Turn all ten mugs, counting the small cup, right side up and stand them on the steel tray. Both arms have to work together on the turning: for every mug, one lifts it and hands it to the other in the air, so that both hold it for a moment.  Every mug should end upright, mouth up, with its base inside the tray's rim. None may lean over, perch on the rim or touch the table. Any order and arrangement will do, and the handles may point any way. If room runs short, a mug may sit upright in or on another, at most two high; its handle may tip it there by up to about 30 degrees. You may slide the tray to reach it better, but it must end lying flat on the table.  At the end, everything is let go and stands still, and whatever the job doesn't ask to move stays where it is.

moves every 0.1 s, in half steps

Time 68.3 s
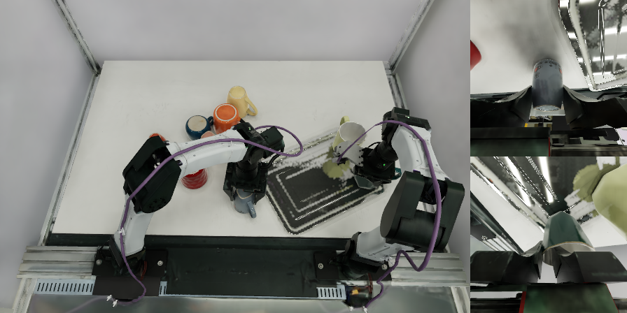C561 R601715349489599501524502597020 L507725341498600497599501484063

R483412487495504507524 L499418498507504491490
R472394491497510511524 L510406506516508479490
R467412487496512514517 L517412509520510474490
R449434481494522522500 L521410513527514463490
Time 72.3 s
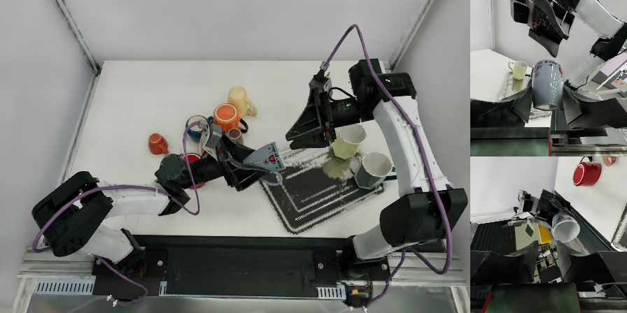C561 R531653348406535499534594507044 L520671344594473522510461408063

L497464502508498490490
L499474503505498493490
L499484503
hold
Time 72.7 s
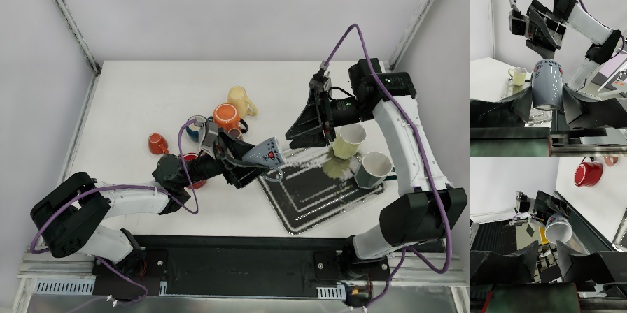C561 R531652348406534499534594507044 L519666344592468521509464407063

L502506503
L502508503
L502508503
L502508503
L502508503
L502508503
L501508502
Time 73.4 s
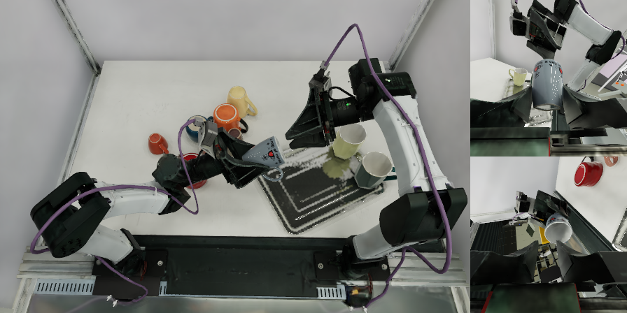C561 R531652348406534499534594507044 L519666344592467522509464407063

L501508502
L501508502
L501508502
R486498499512502512500 L501508502
R470492497523504524500 L502506499
